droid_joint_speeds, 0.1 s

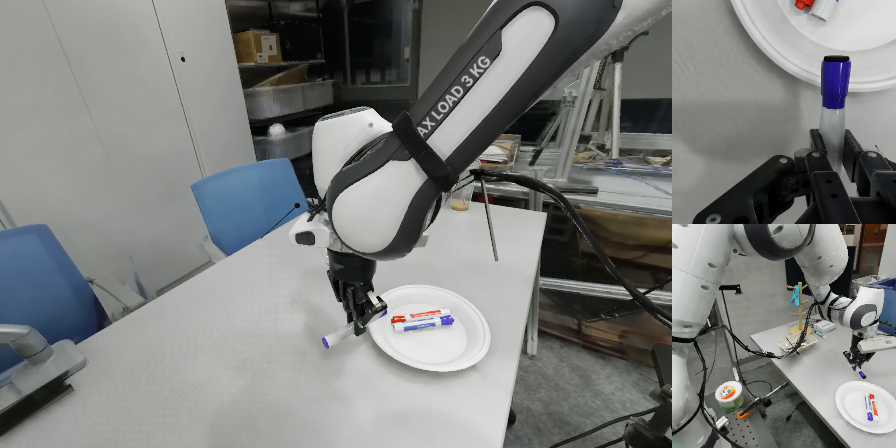R joints -2 34 1 -108 -2 142 -65, 633 -12 80, 0 -1 -100, -91 41 0, 18. Camera 422 323 469, 52 -73 -44, -83 -55 -7

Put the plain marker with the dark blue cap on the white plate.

[-0.04, -0.14, -0.07, -0.26, 0.02, 0.13, 0.12, 1.00]
